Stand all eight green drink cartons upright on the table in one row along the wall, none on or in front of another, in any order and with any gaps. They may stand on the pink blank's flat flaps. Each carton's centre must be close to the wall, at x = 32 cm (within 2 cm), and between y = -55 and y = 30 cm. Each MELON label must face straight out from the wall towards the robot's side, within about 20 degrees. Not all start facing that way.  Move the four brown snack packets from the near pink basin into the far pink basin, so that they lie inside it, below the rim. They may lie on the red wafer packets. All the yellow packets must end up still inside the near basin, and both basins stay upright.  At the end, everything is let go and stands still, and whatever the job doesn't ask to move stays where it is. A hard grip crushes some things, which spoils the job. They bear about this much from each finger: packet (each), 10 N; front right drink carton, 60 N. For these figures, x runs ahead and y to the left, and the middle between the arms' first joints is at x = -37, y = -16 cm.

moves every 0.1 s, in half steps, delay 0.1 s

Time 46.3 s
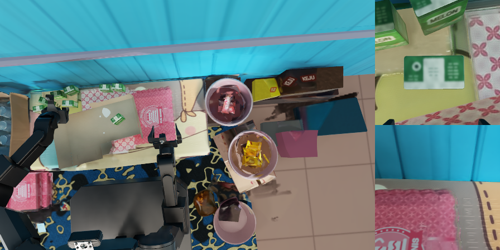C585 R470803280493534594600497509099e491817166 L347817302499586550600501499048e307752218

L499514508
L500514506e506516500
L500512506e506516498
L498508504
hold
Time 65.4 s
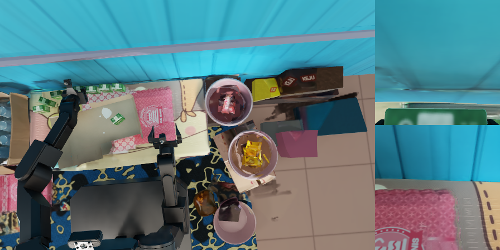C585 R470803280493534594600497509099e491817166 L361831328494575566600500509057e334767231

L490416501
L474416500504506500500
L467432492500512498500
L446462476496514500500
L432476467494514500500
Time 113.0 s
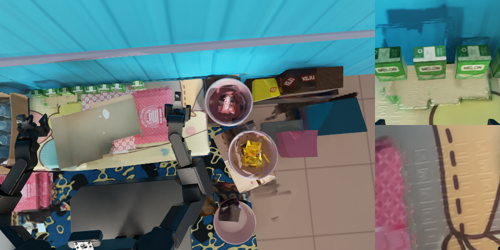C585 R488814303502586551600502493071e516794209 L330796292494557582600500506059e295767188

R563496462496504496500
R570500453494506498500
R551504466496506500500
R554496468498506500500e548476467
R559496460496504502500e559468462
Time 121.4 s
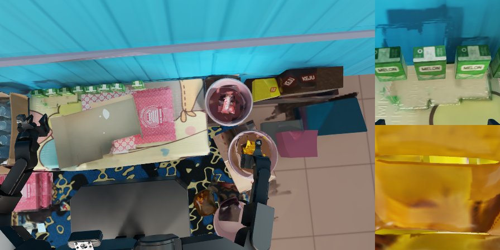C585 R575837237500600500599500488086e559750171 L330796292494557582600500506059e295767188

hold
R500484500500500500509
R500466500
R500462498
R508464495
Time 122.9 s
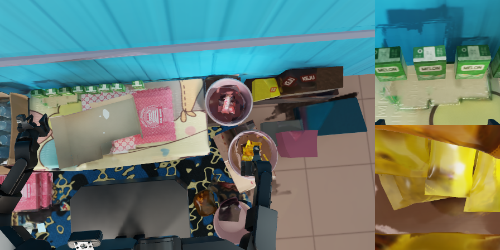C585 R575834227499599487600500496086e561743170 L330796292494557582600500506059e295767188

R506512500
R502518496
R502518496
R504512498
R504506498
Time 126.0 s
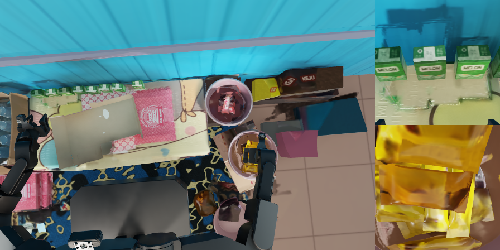C585 R577823244500600495599499490094e560745175 L330796292494557582600500506059e295767188

R502492552508506501500
R500500530504504502500
R501506516502504500500
R503510514e499496516
R497518512e497498518
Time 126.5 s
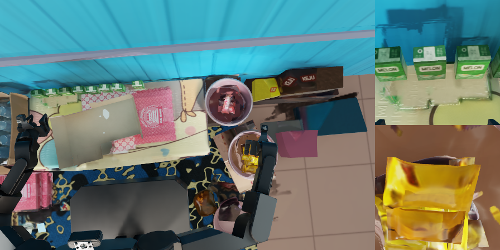C585 R578822253501600499599499486094e559749180 L330796292494557582600500506059e295767188

R498518506
R500518502
R496520504
R496520504
R500516504
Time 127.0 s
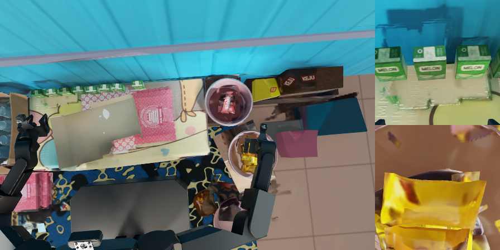C585 R578826254501600499599499485094e558750183 L330796292494557582600500506059e295767188

R498514504e499498510
R498510502e499494508
hold
R504496500
R504494502
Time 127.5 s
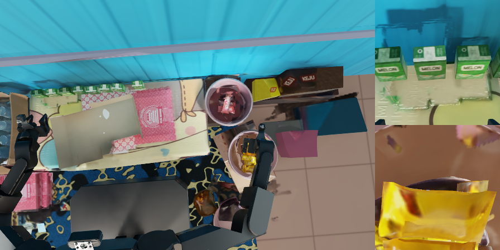C585 R578829255501600499599499486094e557750185 L330796292494557582600500506059e295767188

R504494502
R502496500
hold
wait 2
R498510502502506500490
R500518504502512500490
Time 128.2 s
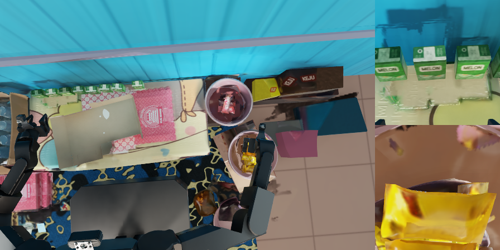C585 R578829255501600500599499484089e557751186 L330796292494557582600500506059e295767188

R500524504500512502495
R496530506500510502500
R491530509500506502500
R493518508
R500514504
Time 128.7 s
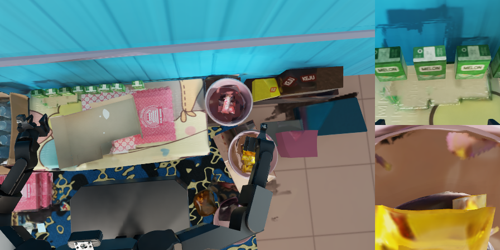C585 R578833256500600500597500476083e556753187 L330796292494557582600500506059e295767188

R500516504
R496522504
R494524506e495506516
R494520504e495504516
R496510504
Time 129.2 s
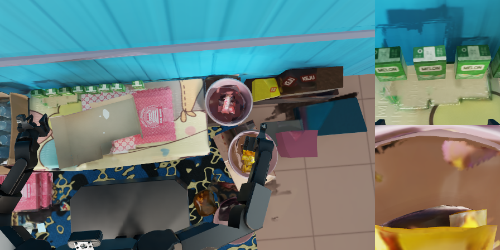C585 R579837256501600500597499476083e555755189 L330796292494557582600500506059e295767188

R496506502
R494506504
R492506503
R492506503
R492506503
R494504504
R498502502
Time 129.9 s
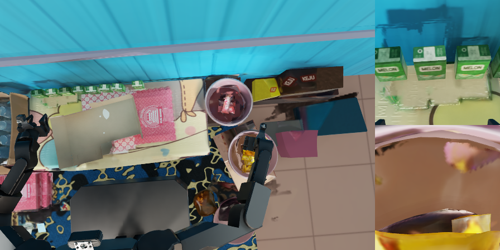C585 R579837256501600500597499476083e555755190 L330796292494557582600500506059e295767188

hold
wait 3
R500500500500500500495
R500500500500500500495
R498500500500500500495
R498500500500500500495
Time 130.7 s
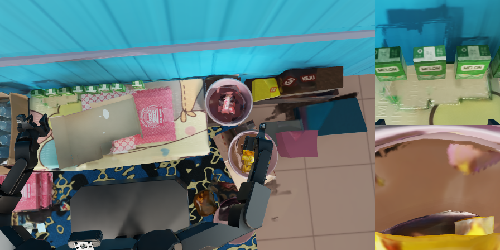C585 R578837257500600500597500476078e555755190 L330796292494557582600500506059e295767188

R500500500500500500495
R500500500500500500495
R498500500500500500495
R498500500500500500495
R500500500500500500495
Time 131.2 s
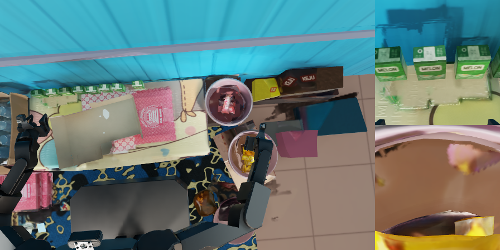C585 R578837257500600500597500476069e555755190 L330796292494557582600500506059e295767188

R500500500500500500495
R500500500500500500495
R500500500500500500495
hold
hold
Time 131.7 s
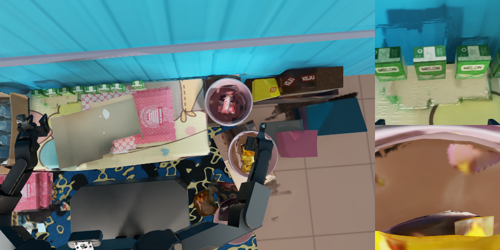C585 R578837257500600500597500476065e555755190 L330796292494557582600501506059e295767188

R500494506500500500509
R499486510
R499476512
R501468508
R501470508504498498500
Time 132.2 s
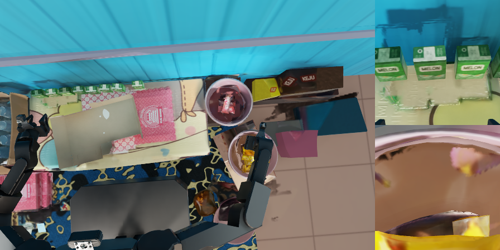C585 R578836257500600499597500476065e555755190 L330796292494557582600501506059e295767188

R501474510506494498500
R507476513514486497500
R511476517522480496500
R509482513523476494500
R507488513523472494500
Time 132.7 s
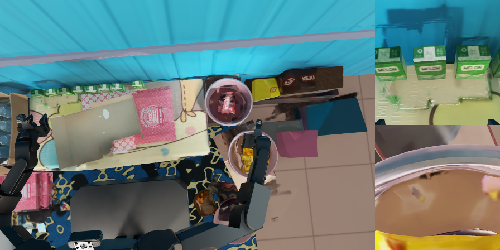C585 R574834263499599513600502491065e555753189 L330796292494557582600501506059e295767188

R507490513522472496500
R514490507520476497500
R522498500510488495500
R529506492
R523516494
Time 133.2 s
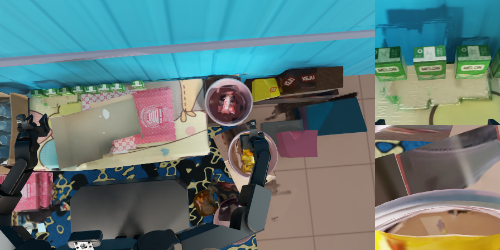C585 R572834267496596527599501510065e556753188 L330796292494557582600501506059e295767188

R516522495
R512524497
R502524500
R502518500
R506514498
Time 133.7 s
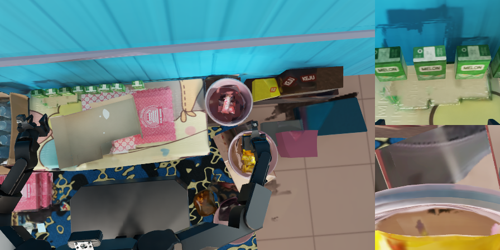C585 R574839266498596527600500509065e555755189 L330796292494557582600501506059e295767188

R506514500
R506516498
R504514498
R504508498
R504502498
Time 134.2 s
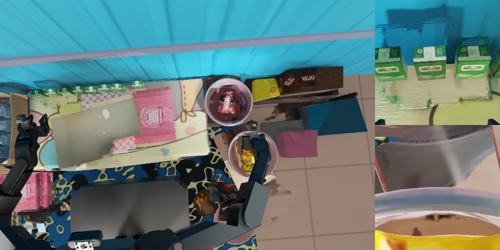C585 R575842266498596527600500509065e554757190 L330796292494557582600501506059e295767188

R504500500
R504500500
R504500500
R504500500
hold
hold
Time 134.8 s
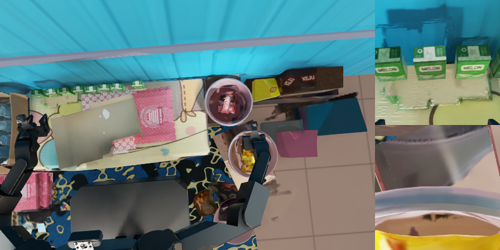C585 R575842266498596527600499509065e554757190 L330796292494557582600500506059e295767188

hold
hold
R500500500502500500514
R500498500502500500507
hold
hold
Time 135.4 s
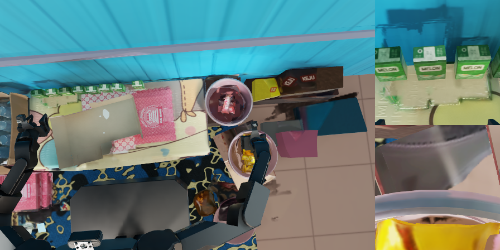C585 R575842267498596528600499509074e554757190 L330796292494557582600500506059e295767188

hold
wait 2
R502478498
R502458498
R501440492498500500500
R515422483498504498500
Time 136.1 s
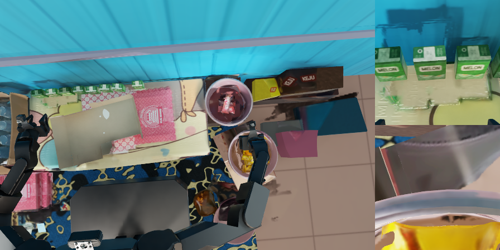C585 R572840266496596526600501509073e555755189 L330796292494557582600500506059e295767188

R517430461490510497500
R510446445480516499500
R505458436476516498500
R504460444480514499500
R505468458486510499500
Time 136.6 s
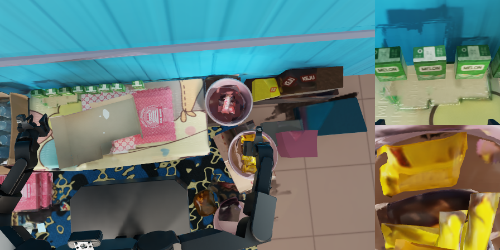C585 R575828254500599511600501495073e559744181 L330796292494557582600500506059e295767188

R504474466488510499500
R504478468488510501500
R506482478492506499500
R509486491
R504492494498502500500
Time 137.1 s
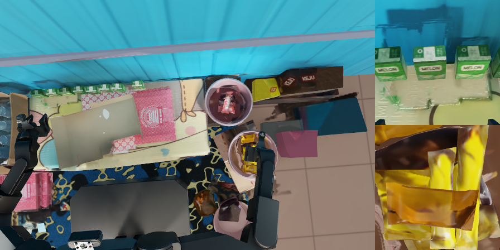C585 R576825246500600501599500487073e561738179 L330796292494557582600500506059e295767188

R504502496
R506508502
R504512504
R508514503
R500518506
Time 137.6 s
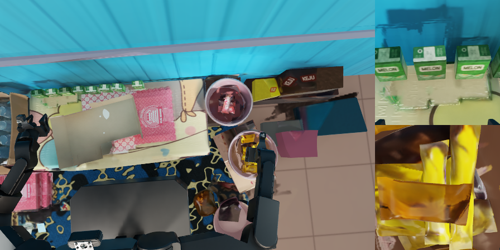C585 R577826244501600499599499486073e561738179 L330796292494557582600500506059e295767188

R499518508
R501512508
R502508506
R500504506
R500504504
